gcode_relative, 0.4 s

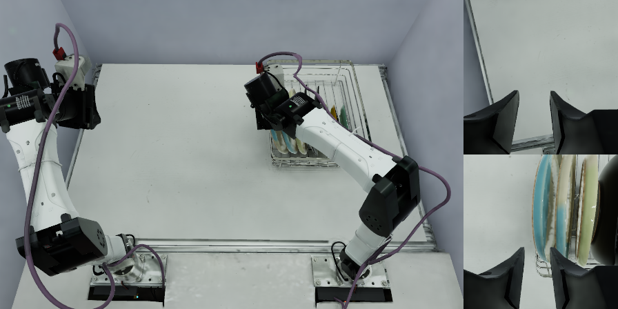R 370 -83 224, 72 -3 -69, 8 -99 12, 29. L 307 377 308, 69 -13 -72, -18 -98 1, 36. Camera -164 16 962, 49 1 -87, 1 -100 0

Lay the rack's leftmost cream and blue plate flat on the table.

T1 G91 G1 X13.4 Y2.9 Z-13.8 A0.2 B0.0 C-0.1 S27.7
T2 G91 G1 X-0.2 Y-0.9 Z0.0 A-0.2 B0.1 C-0.2 S36.0
